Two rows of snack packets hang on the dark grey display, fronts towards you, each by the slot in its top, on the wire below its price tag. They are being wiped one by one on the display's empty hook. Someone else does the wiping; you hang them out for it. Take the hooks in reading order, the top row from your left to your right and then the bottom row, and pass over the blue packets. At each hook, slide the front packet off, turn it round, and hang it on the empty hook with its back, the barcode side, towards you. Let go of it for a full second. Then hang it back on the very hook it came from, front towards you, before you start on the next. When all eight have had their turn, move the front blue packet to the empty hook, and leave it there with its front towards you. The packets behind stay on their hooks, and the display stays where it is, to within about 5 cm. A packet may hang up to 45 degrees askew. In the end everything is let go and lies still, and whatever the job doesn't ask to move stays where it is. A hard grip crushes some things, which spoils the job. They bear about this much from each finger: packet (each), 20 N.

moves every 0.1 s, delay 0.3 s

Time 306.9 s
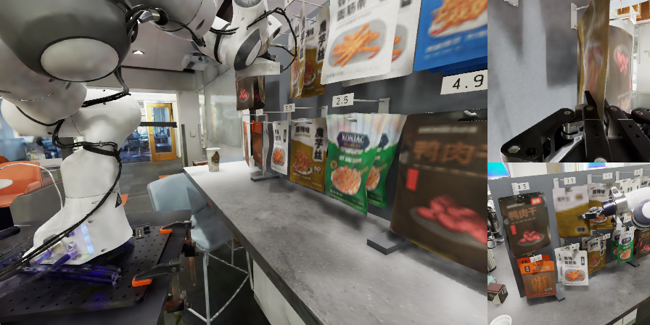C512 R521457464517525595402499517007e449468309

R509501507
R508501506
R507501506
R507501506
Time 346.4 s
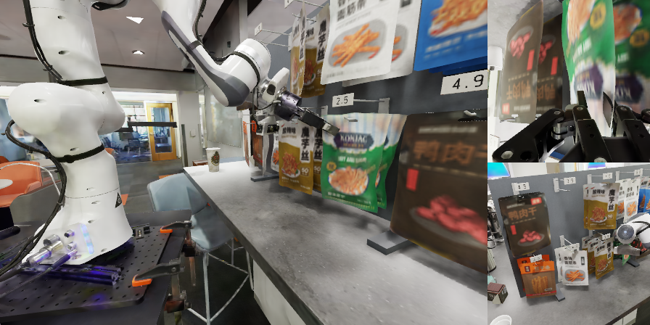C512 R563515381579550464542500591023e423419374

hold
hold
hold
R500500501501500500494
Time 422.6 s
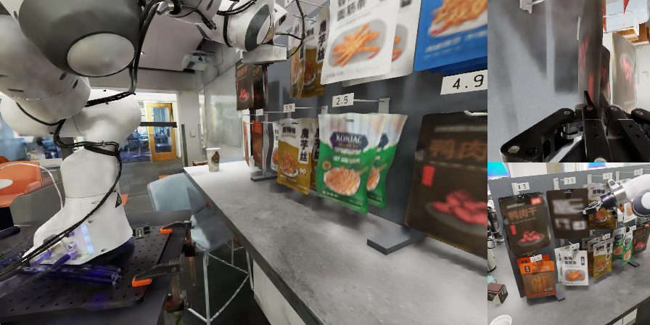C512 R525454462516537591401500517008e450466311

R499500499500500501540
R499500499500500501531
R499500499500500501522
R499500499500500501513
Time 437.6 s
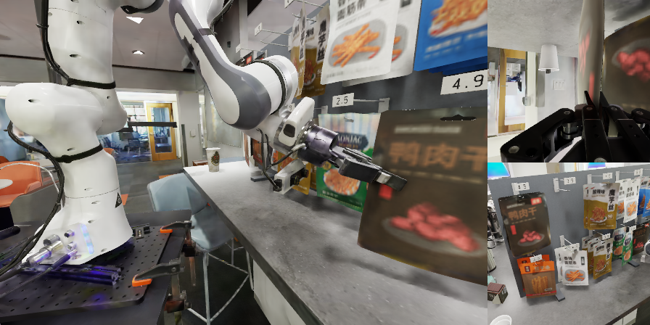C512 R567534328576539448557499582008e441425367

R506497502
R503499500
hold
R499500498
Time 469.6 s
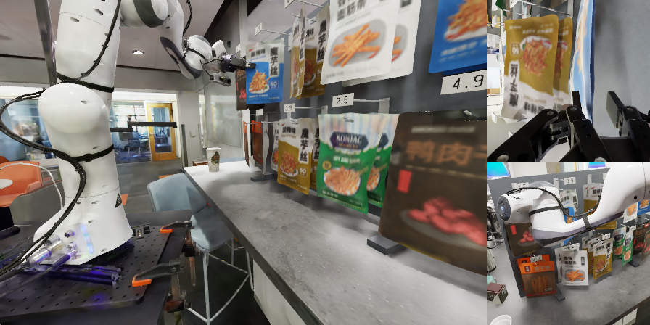C512 R519447479582528450551502586034e425425401

R499500498
R499500498
R499501498
R498493498501500503500
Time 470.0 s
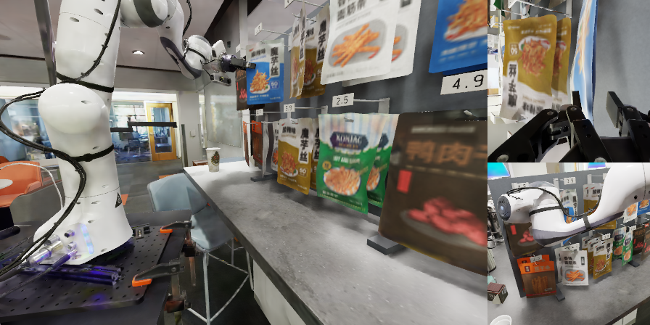C512 R519447480582528451551502586034e425425401

R496485498503500505500
R494473499506500509500
R493464500508501512500
R494461502509501514500
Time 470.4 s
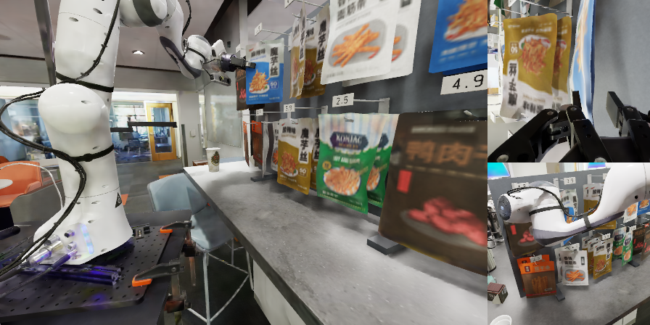C512 R518446479582528451551502586034e425425400

R495463504509501515500
R497473508508501514500
R500483512506502513500
R505496517504502511500
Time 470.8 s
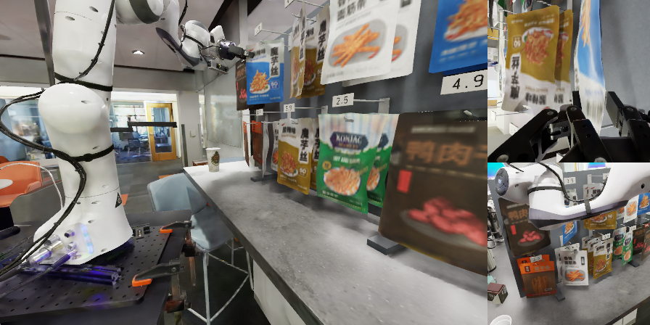C512 R517435479580537453550500587034e423424399

R510506520503502510500
R515510520502503507500
R516511519501503506500
R510504513501503505500
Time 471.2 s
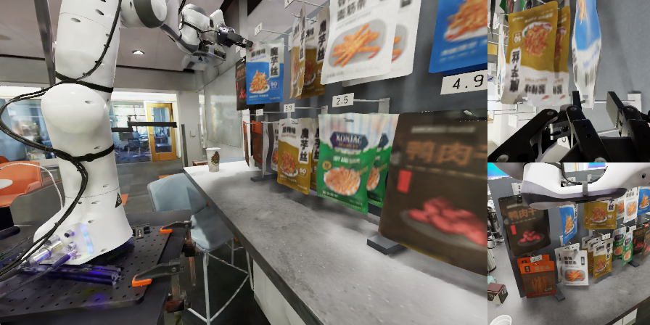C512 R516425481578546457549499587034e425426403

R503496507501503505500
R495487501501503504500
R490482497501503504500
R484481497501502504500
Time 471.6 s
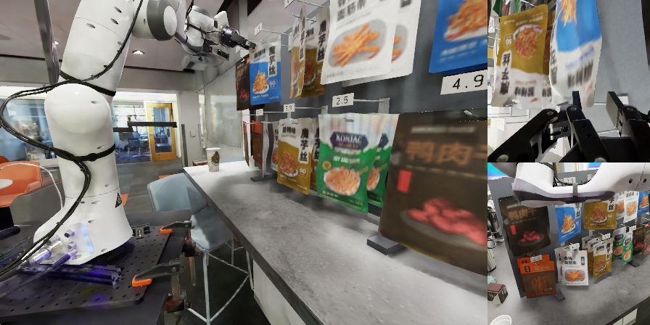C512 R519425485577547457549500587034e428430408

R481482497500502505500
R473488498500500505500
R467493499500499505500
R464506499501498505500
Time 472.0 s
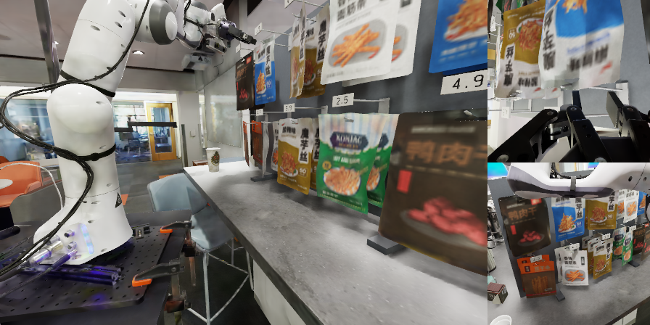C512 R515418485577548458548499588034e427431411

R463516496501498506500
R467521493500498505500
R476519491
R482514489
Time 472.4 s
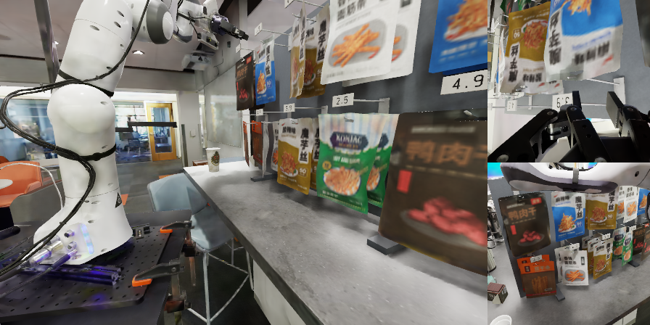C512 R506414486577550462545500589034e424429410

R486510489
R488507490
R489505491
R490505493
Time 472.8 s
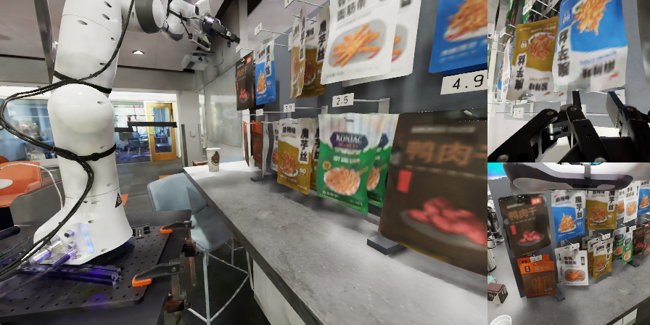C512 R497417484577552463542502591034e420425404

R491505493
R492506494
R492506494
R494506495
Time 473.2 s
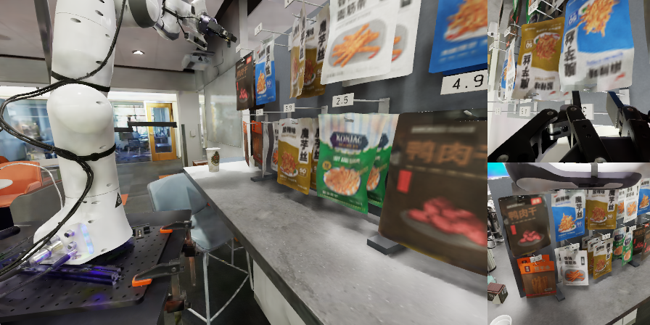C512 R494416483577552463542502591034e417424402

R496507496
R498507497502502501500
R499508498502502502500
R500508498502502502500
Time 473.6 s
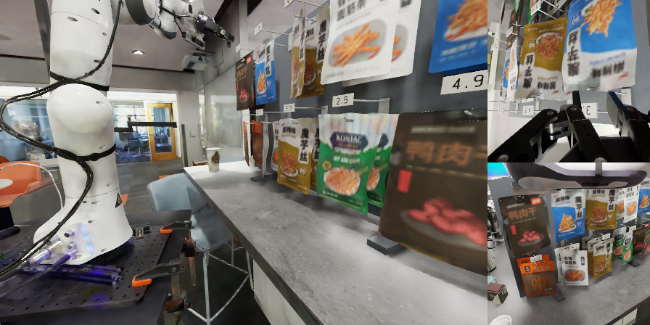C512 R492416482577552463542502591034e416423400

R500507499
R501506499
R500504499
R500503500
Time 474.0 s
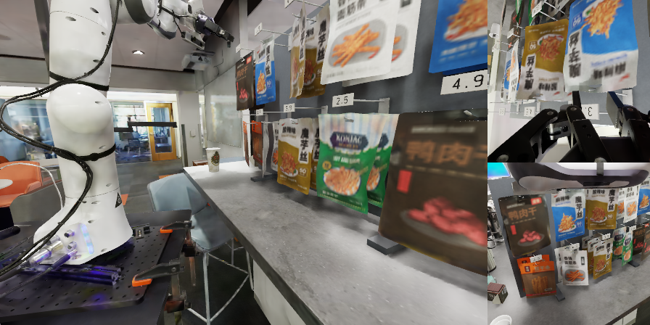C512 R491416481577552463543501590034e416423400

hold
hold
hold
R493499496500500500540
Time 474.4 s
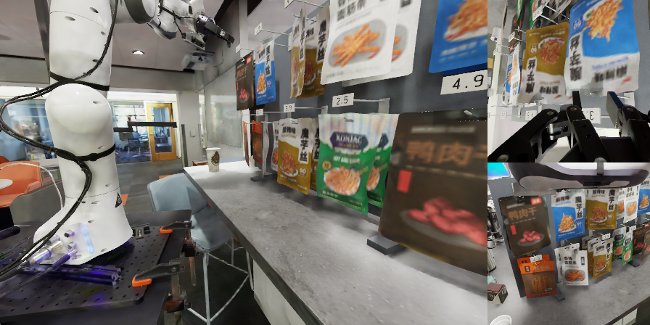C512 R492418481576553463544501590034e416423400

R486498492500500500540
R477496485500500500540
R473493481499500499540
R473492479499501498533
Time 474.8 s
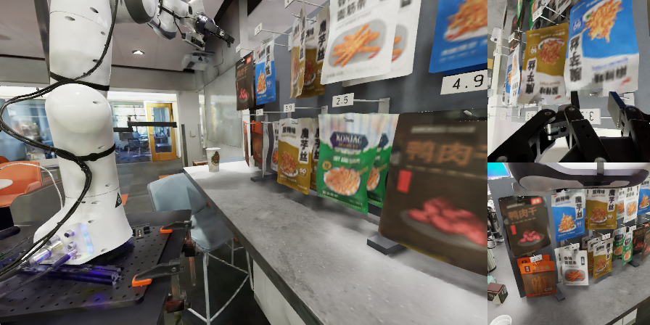C512 R491418481576554463543501590042e416422399

R479493481499501498524
R484495483499501498515
R488497485498501499506
R490497487
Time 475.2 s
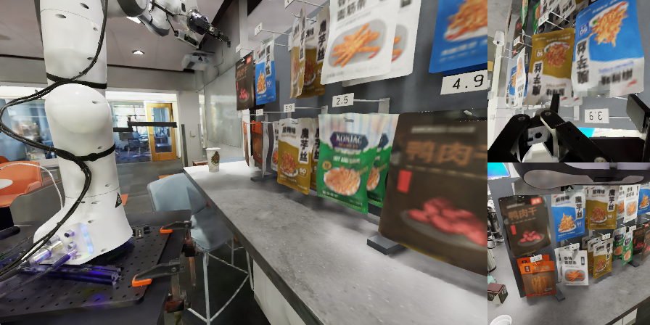C512 R483417478576554464543500590082e411421395

R491497488
R491497489
R492497489
R492496489
